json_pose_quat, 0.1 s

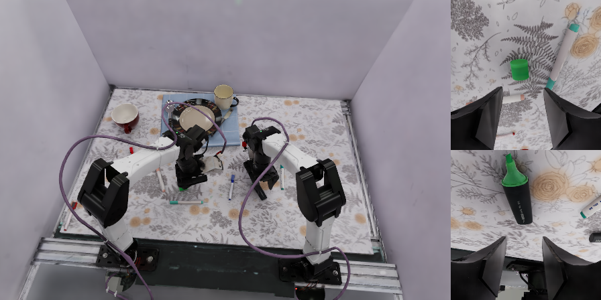R 265 -146 56, -9 -5 -99, 40 -92 1, 42. L 266 138 72, 1 -14 -99, -97 -25 3, 49. Camera -132 -20 943, 53 2 -85, 7 -100 1
{"right": {"position": [0.265, -0.146, 0.056], "rotation": [0.015, 0.977, 0.205, -0.050], "gripper": 0.042}, "left": {"position": [0.266, 0.138, 0.072], "rotation": [0.054, 0.789, -0.610, 0.046], "gripper": 0.049}}

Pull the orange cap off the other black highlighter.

{"right": {"position": [0.274, -0.181, 0.083], "rotation": [0.003, 1.000, 0.014, -0.018], "gripper": 0.047}, "left": {"position": [0.255, 0.110, 0.134], "rotation": [0.205, 0.740, -0.617, 0.175], "gripper": 0.066}}
